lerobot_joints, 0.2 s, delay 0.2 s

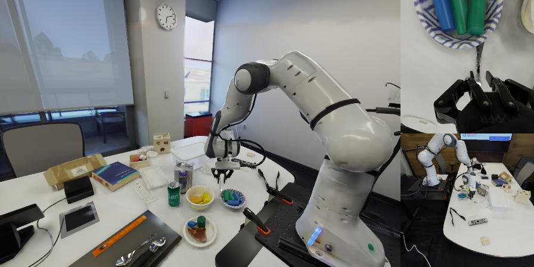R joints 0 50 -10 -119 32 166 2, 516 -138 41, -1 0 -100, 66 75 0, 34. Camera -1 556 657, 68 -65 -34, -68 -73 4
{"j1.pos": -0.1, "j2.pos": 49.7, "j3.pos": -10.5, "j4.pos": -118.6, "j5.pos": 32.0, "j6.pos": 165.6, "j7.pos": 1.9, "grip.pos": 39}

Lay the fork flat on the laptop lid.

{"j1.pos": -1.2, "j2.pos": 53.6, "j3.pos": -9.4, "j4.pos": -115.4, "j5.pos": 32.3, "j6.pos": 166.9, "j7.pos": 1.5, "grip.pos": 39}
